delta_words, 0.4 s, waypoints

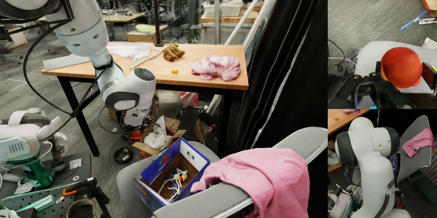R -169 575 641, -26 94 21, 82 11 56, 62. Camera 424, -4 57 82, 100 7 0

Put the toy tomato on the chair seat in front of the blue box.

R right 5 down 120 away 1 ccw 4 tipleft 1 close 40
